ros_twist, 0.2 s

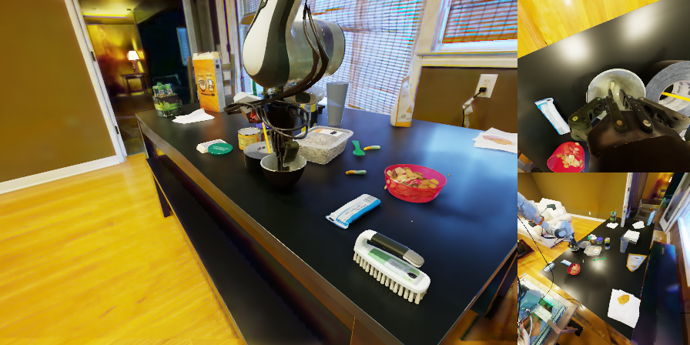R 582 117 46, 2 0 -100, 92 -38 2, 22. Camera 154 506 322, 73 -53 -44, -61 -79 -6

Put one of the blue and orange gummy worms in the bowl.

twist: {linear: {x: -0.029, y: -0.062, z: 0.122}, angular: {x: 0.00, y: 0.02, z: -0.30}}
gripper: {position: 0.022}
